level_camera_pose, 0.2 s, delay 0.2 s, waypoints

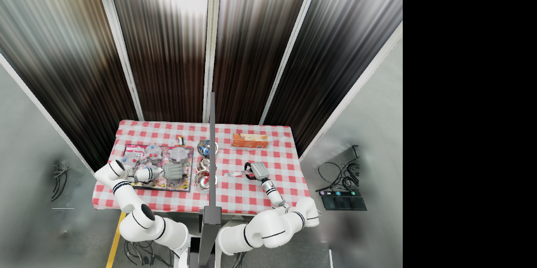R 289 1277 591, -73 67 12, -19 -37 91, 24, tips -22 99 110, -39 120 136, -35 88 77, -47 85 61, -66 89 51. L -119 1291 579, -2 98 19, 100 1 6, 93, tips 9 76 135, 22 156 141, 29 86 94, 42 85 73, 60 88 60. Camera 1352, 2 83 56, 100 -2 0
R572819398427567512481463591024t500500500i500500500m500500500r500500500l500500500 L470823395498598519600501506093t500500500i500500500m500500500r500500500l500500500

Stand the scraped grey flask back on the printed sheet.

R572819398427567512481463591000t500500501i500499500 L470823395499598518600500507103t500498501i500501500
